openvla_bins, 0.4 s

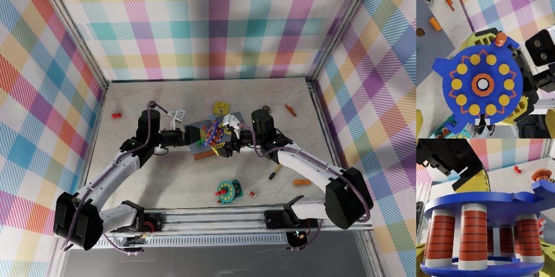R 32 0 846, -94 2 34, 20 -78 59, 77. L -34 -7 817, 94 -5 34, 34 -11 -94, 99. Camera 959, -1 -49 -87

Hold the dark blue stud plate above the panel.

128 128 128 128 127 127 92 128 128 128 129 128 129 255
